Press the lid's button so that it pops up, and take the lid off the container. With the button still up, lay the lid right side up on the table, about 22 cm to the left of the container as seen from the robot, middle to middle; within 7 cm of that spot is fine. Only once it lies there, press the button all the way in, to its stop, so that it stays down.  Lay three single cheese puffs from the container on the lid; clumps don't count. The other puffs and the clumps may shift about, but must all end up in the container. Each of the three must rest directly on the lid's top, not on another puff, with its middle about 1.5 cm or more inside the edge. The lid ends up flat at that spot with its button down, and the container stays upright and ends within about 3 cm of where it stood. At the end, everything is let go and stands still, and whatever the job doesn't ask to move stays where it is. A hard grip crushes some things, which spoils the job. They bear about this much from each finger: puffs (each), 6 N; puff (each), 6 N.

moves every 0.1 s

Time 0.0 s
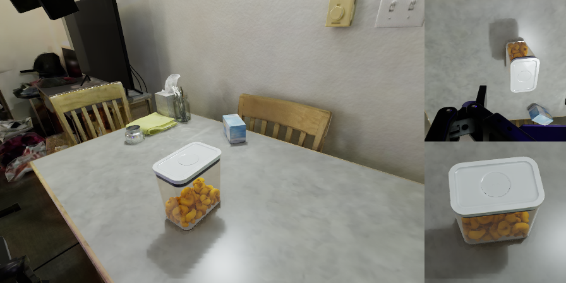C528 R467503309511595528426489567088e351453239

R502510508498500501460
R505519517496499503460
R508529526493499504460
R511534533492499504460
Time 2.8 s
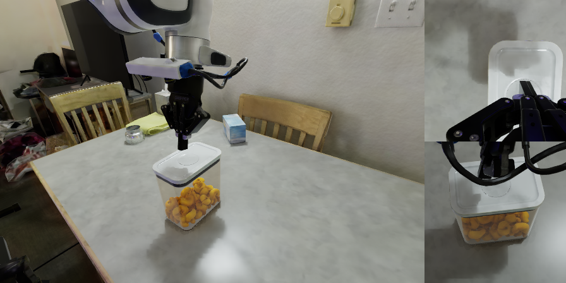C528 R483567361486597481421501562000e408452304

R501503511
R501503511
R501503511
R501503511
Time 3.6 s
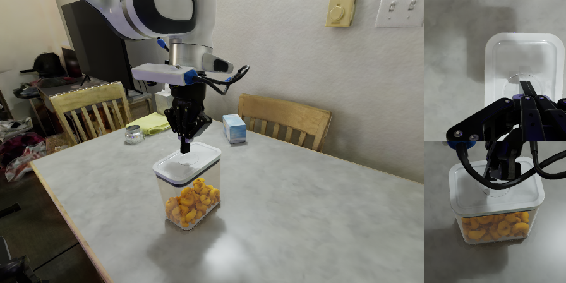C528 R484570363485597480421500562000e410455307

R500496506
R500496506
R499497505
R499498502
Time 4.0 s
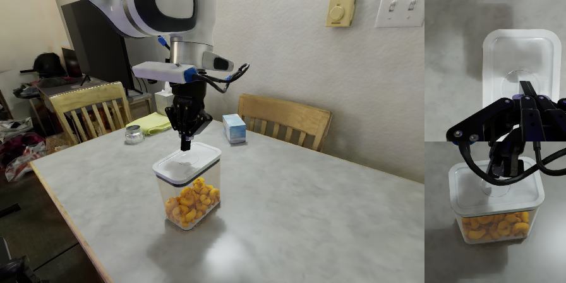C528 R484570365484597481422500563000e410455307

hold
hold
hold
hold
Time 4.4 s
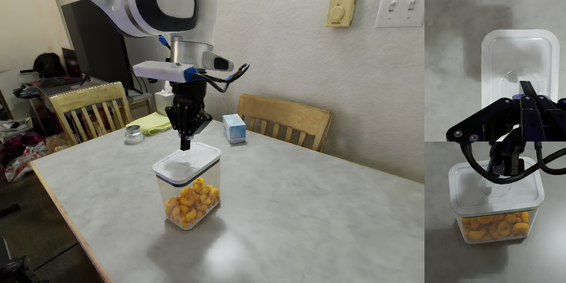C528 R484570365484597480423500563000e411455308

hold
R500507499
R500513499
R501516499
R501518499
R503516500
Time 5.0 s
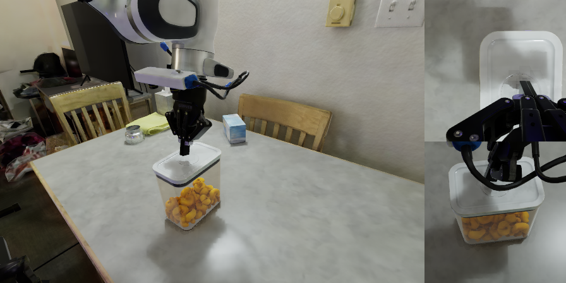C528 R483573364482596479423500564000e412456309

R503514501
R503510501
R503510501
R503510500
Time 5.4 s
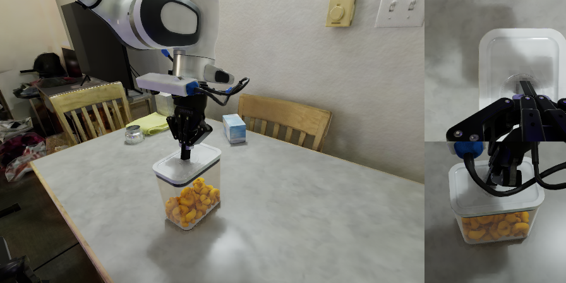C528 R483576364482596479423500564000e412457310

R503512500
R502510500
R502509500
R502509500
R502509500
R502509499
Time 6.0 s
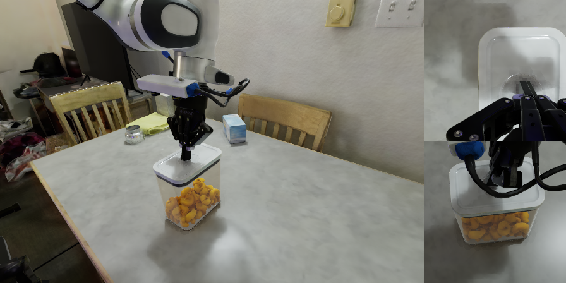C528 R484576365483596479423500564000e413458310

R502509499
R501508499
R500507498
R500505498
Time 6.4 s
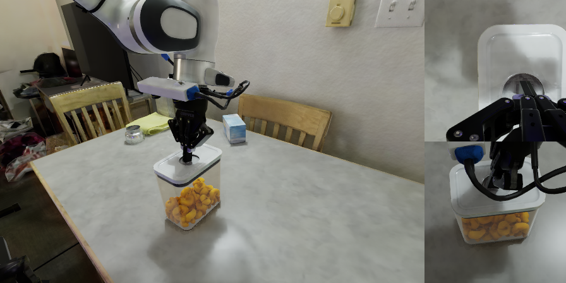C528 R484578365484597480423500564000e413458310

R499504499
R499504499
R499504498
R499504498
R499504499
R499504499
R499504498
R499504498
R499504498
R501498499
R502491500
R502487500500499500540
R502482500500499500540
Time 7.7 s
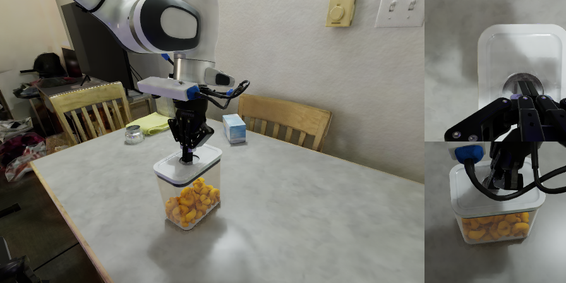C528 R484577365484597480423500564009e413457310

R502482500500499500540
R501483499499499501540
R500485498499499501540
R498487498499499501530
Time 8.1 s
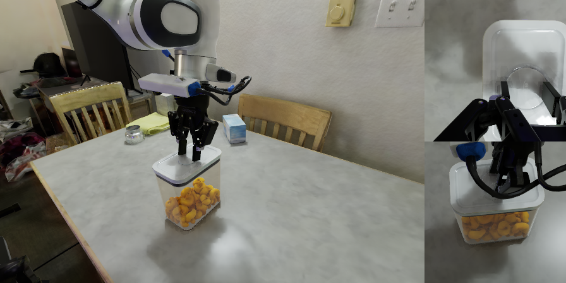C528 R486576365485597481423500564048e412457310

R497488497499499502520
R497489497498499502511
R497492497
R498495498
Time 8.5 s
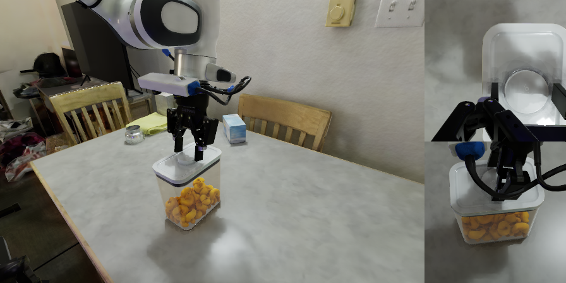C528 R485575365484597481423500564064e412457309

R499498499
R500501499
R500504499
R500504499
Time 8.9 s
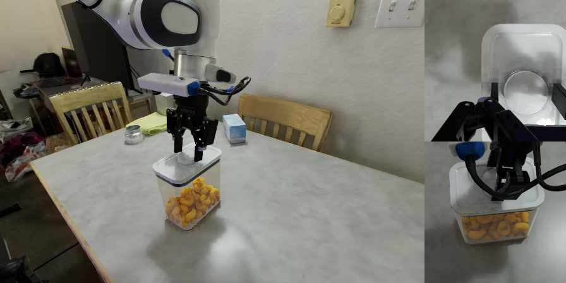C528 R485576365483597480423500564064e413457310

R501503499
R501502500
hold
hold
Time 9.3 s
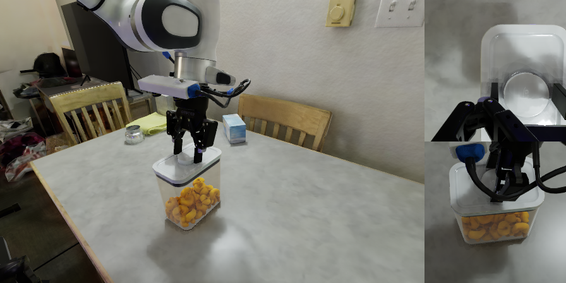C528 R484577365483596480423500564064e413458310

R502499501
R502499500
R502499500
R502499500
R502499500
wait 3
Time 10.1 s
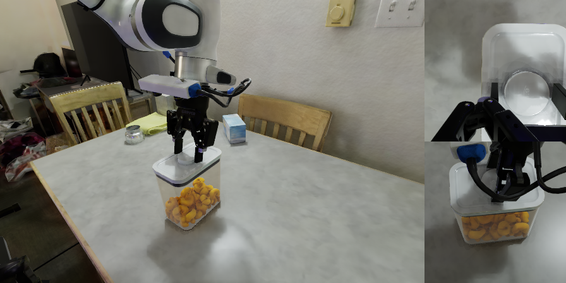C528 R485576365483596480423500564064e413458310

hold
hold
R500500500500499500476
R500500500500499500476
R500500500500500500480
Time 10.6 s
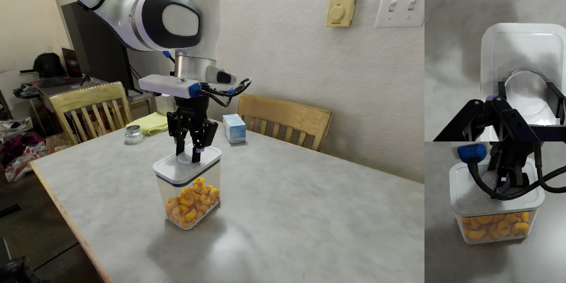C528 R485576365483597480422499563049e413458310

R500500499500500499490
R500500499500500499491
R500500499500500499491
R500500499
R500500500
R500500500
hold
R500493500
R500486500
R500479500
R499471500
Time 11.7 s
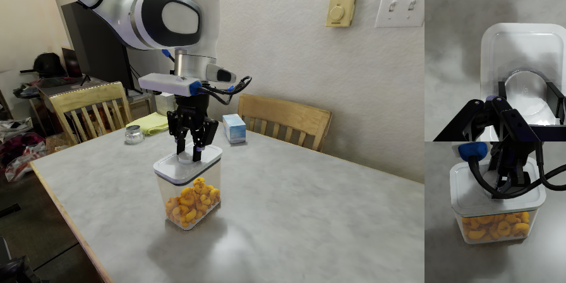C528 R485575365484597480422500562049e412457309

R491463507
R482458514
R472467523
R464478529
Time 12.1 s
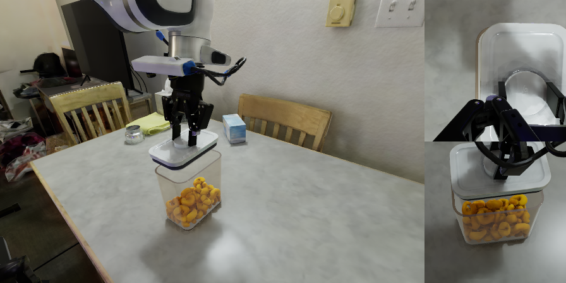C528 R482567370485597481421500562049e410455308

R460489532
R468494523498502501490
R469496523498503501490
R468497523498503502490
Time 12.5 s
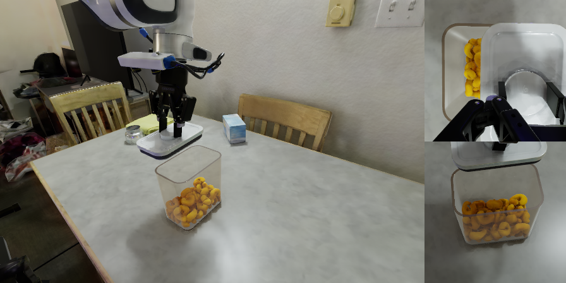C528 R473566378485597481421500561049e407455309

R465498528498503502490
R470497523499503502490
R470501526499503502490
R469504528499503502490
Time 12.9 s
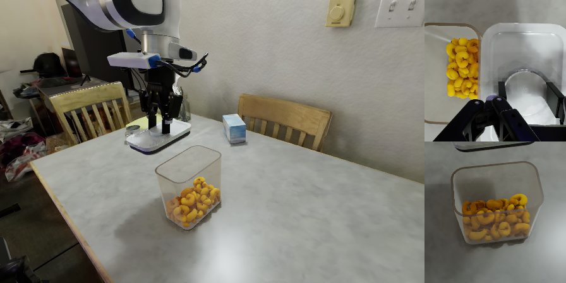C528 R465566384486597480421501561049e405455311

R466508533499503502490
R472507528499504502490
R474514528500504502490
R476521528500504502490
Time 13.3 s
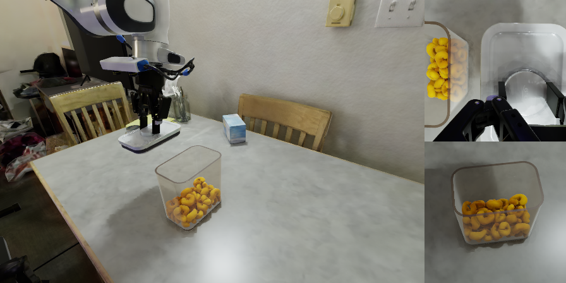C528 R457569391486597479420501561049e404456314

R474527530501504502490
R480522526501504501490
R483528522501504501490
R487533519501504501490
